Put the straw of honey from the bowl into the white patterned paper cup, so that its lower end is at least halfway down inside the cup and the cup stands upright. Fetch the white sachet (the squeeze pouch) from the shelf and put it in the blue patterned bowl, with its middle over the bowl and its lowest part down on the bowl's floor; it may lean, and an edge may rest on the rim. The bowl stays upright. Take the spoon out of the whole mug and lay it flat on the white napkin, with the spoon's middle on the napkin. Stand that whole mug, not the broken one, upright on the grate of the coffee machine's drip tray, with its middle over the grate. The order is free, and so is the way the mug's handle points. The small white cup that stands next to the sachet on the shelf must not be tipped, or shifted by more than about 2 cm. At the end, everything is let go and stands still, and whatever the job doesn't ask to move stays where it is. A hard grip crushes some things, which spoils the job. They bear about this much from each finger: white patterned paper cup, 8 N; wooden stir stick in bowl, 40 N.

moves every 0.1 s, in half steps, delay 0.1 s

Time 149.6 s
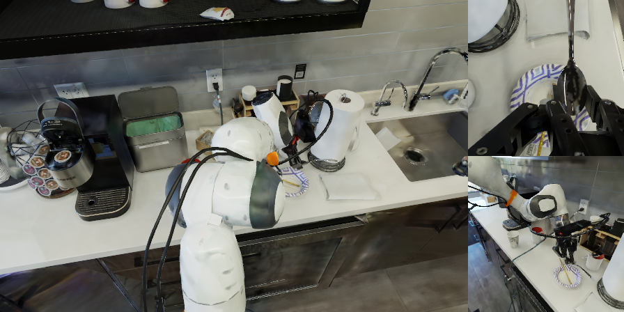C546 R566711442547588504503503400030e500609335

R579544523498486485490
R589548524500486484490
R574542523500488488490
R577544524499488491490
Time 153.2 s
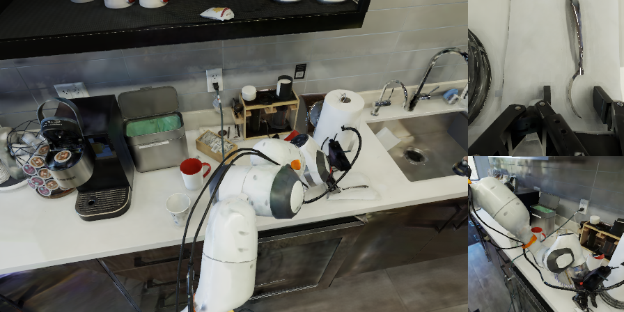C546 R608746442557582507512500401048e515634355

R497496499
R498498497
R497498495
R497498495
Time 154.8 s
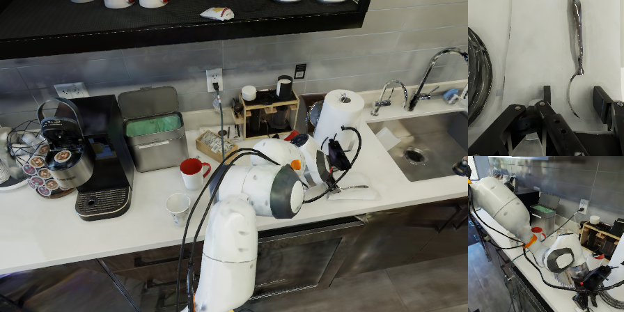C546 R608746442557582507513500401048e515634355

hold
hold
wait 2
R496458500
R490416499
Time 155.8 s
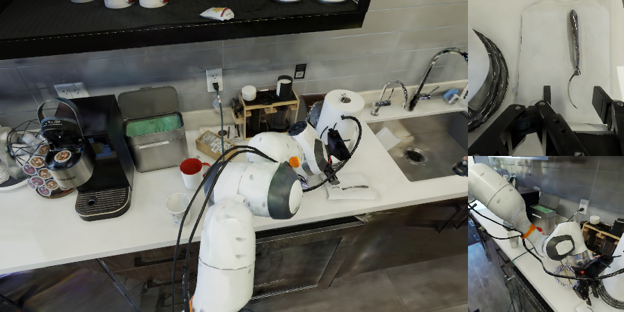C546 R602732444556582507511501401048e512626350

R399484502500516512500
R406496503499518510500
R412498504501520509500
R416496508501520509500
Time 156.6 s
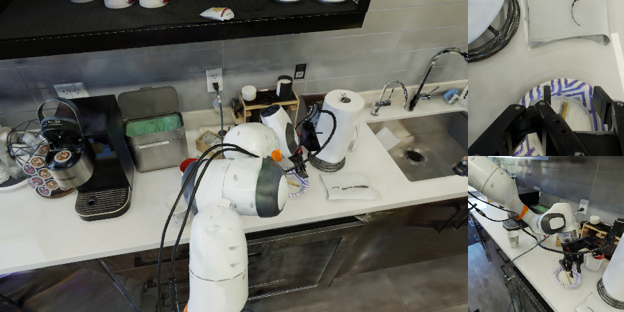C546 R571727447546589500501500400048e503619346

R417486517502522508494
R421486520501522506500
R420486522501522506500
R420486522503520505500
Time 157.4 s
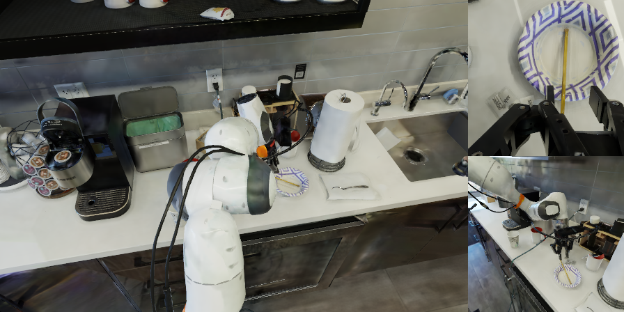C546 R545725450537593496489500401041e497618345

R472492515503516501500
R474492515502514499500
R479494515502514499500
R483494515502512499500
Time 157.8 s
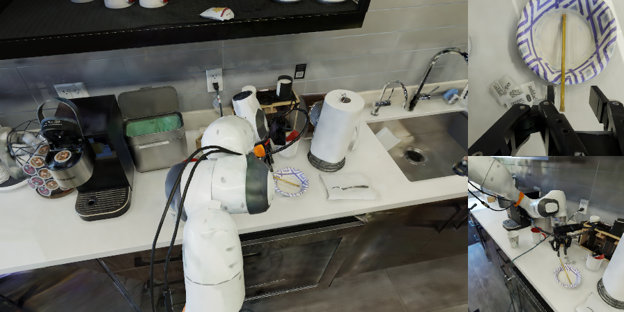C546 R539724451535594494486499401041e496618345

R488496514502512499500
R491496512502512499500
R491496512501512497500
R492496514501512497500
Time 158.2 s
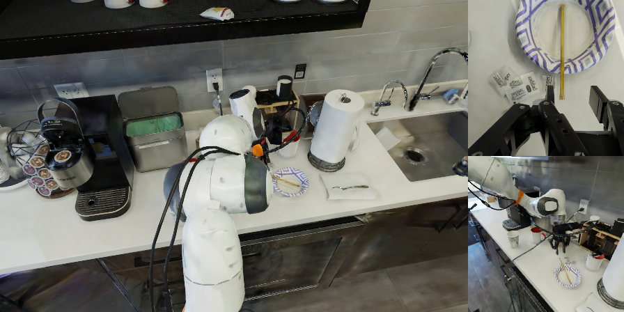C546 R536724452533594494484499401041e495618345

R497498514501510497500
R501498513501510497500
R507500512502510496500
R510500513502510496500
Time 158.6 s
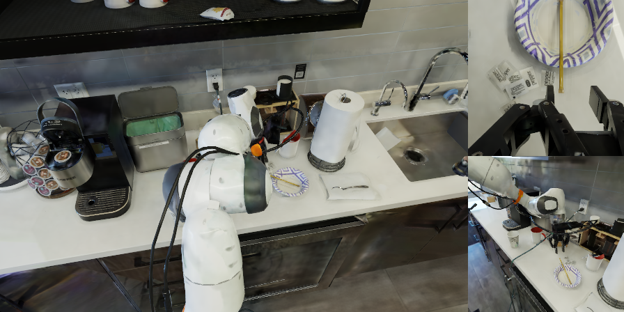C546 R534723452532594493483499401041e495618345

R510500513502508496500
R510500513502508496500
R509502511500506496500
R511504510500504496500
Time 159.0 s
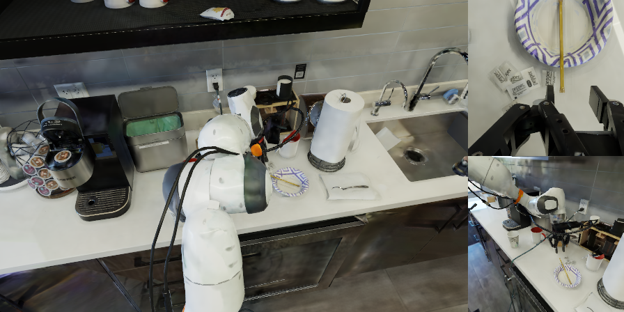C546 R534723452532594494481500402041e495618345

R510506508
R510506505
R508502502
R507498500
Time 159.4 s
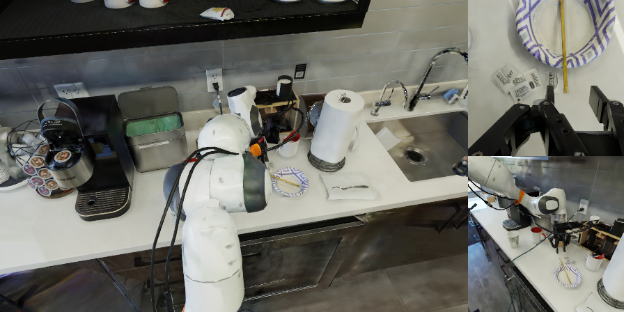C546 R534724453533594493479500402041e495619346

R504496500
R503494498
R503496498
R502498496
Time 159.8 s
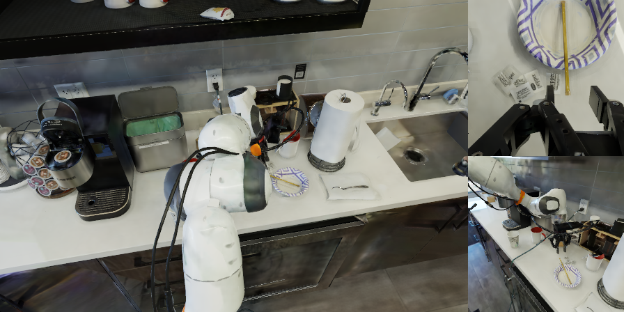C546 R535724454534594493479500402041e495620347

R501498497
hold
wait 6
R501522495500500500496
R505546492
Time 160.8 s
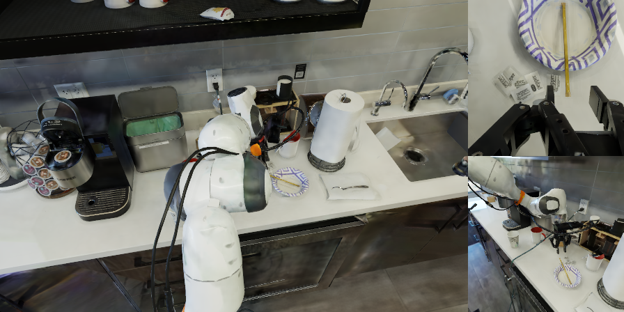C546 R535723454534594493480500402041e495620347

R505546492
R506556499503498501500
R509556507
R508556509505496501500
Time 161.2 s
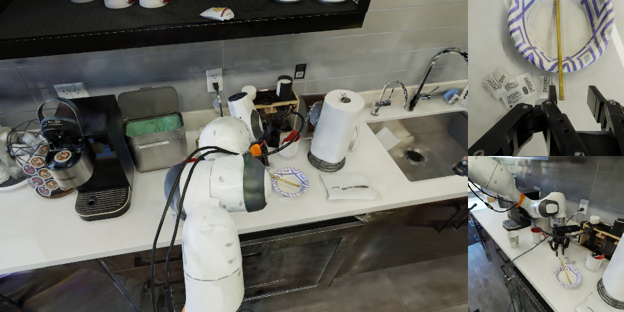C546 R535728451534594491480498402037e495621348

R508550509505498501500
R506544510505498501500
R504536511505498501500
R503532512505498501500
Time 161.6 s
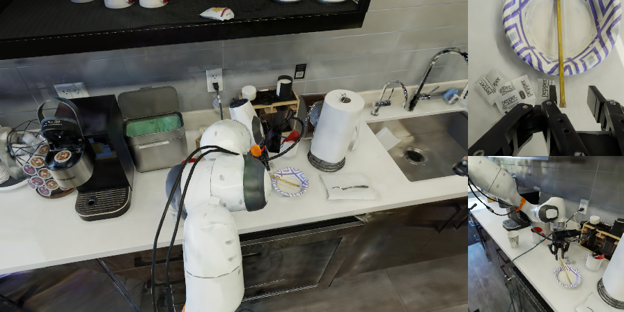C546 R536734450534593491480497402037e495622349

R501530513505498501500
R501530513505498501500
R504532514505498501500
R504530514507498500500
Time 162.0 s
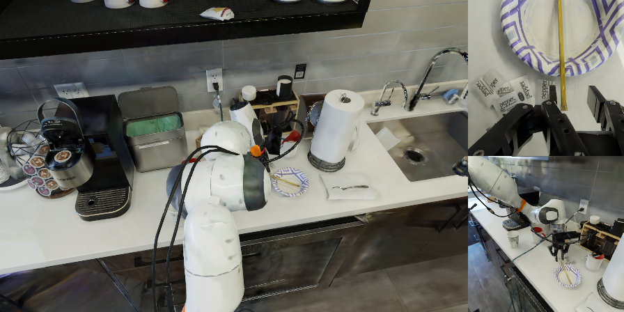C546 R537737450534593490480497402037e495623350

R504526514507498500492
R501520513505498501492
R500516512505498501494
R500514512507500503500
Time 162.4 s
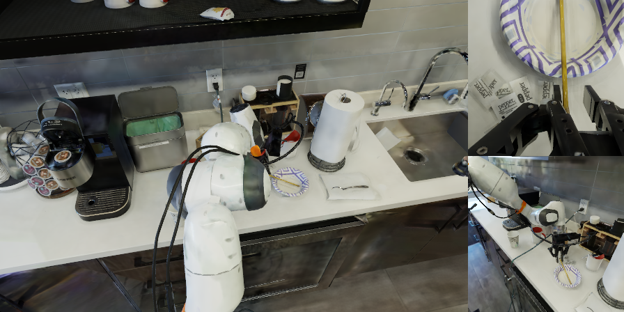C546 R537738450535593491481498402029e495624350

R499512510
R499510505
R498506504
R497502502
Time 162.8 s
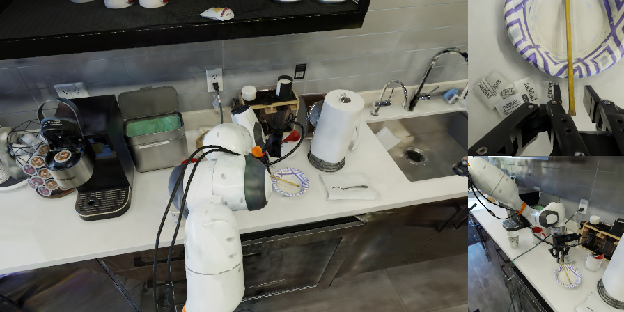C546 R538740452534594493481500402029e496624351

hold
hold
R498498501500500500495
R500498500500500500495
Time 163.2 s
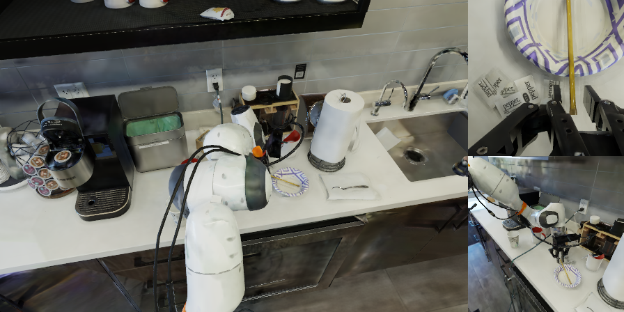C546 R537740452534594493481500402028e496625351

hold
hold
hold
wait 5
R500498500500500500476
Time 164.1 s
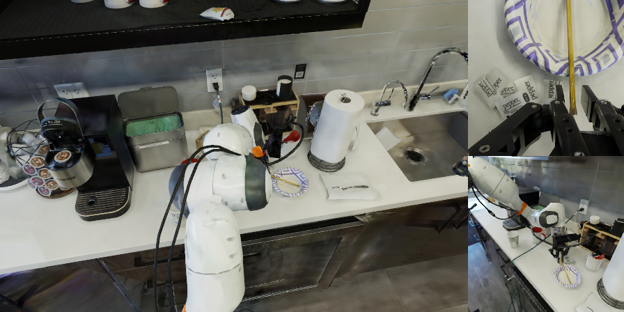C546 R537740452534594493481500402024e496625351

R500498500500500500476
R500498500500500500479
R500498500500500500488
R500498500500500500494
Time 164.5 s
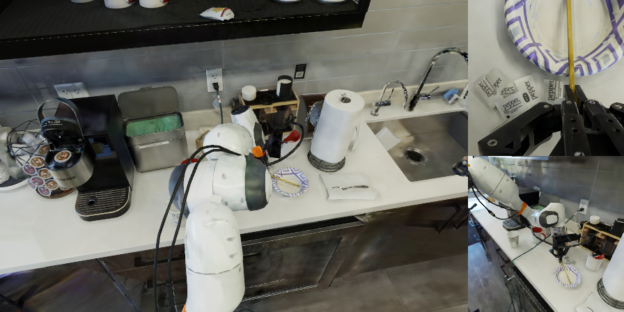C546 R537740452534594493481500402006e496624351

R500498500500500500494
R500498500500500500494
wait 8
R499452498
R498406497
R477368486498494508494
R456350470496490516494
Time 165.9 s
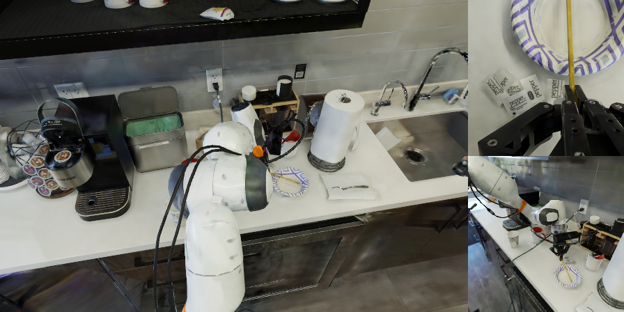C546 R537734453533594495481502402006e496622349

R423360450494482529494
R396378436491478540494
R382396424490474546494
R380406420491474547494
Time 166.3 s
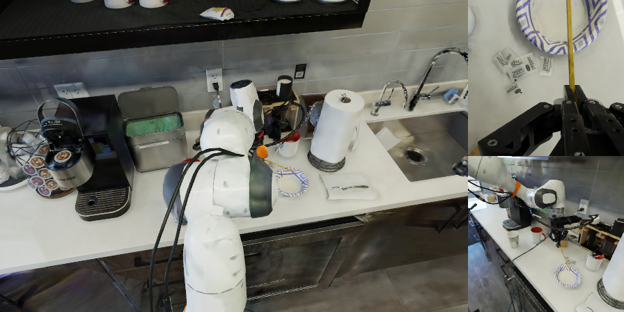C546 R527713450522597496487499401005e497612339

R379412419491472547494
R378416417494472548494
R388430423494474544494
R398442428495476538494
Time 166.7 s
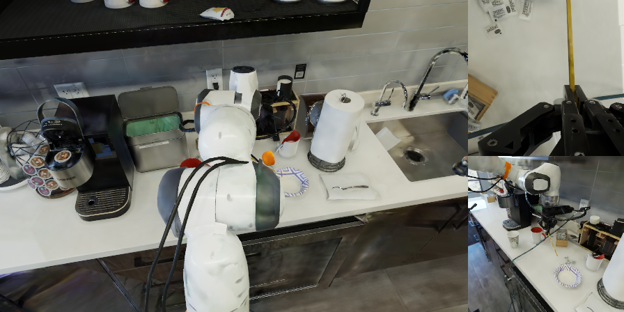C546 R510699441500600495499495400005e498605328

R409454433495478534494
R434472449496484524494
R433476451496484524494
R428476450497484525494
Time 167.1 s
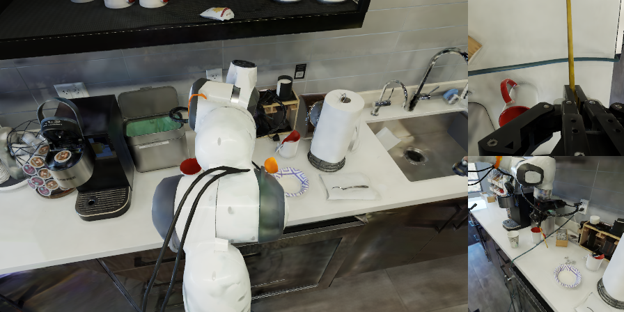C546 R497691434486599494508495400005e498601321

R418472444496482528494
R433476451496484524494
R432478450497484523494
R426480447496484524494
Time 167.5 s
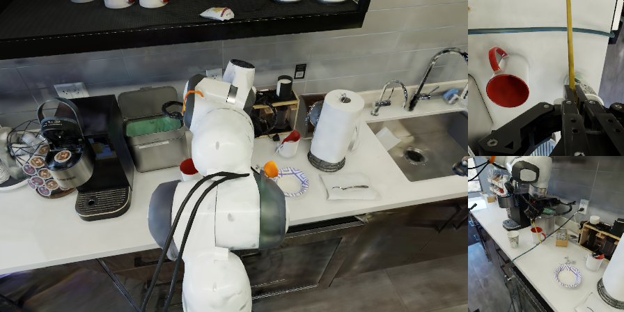C546 R487687429476597492514495401005e498599317

R417480443497484525494
R431484451496486521494
R428484450497484523494
R423482446497484523495
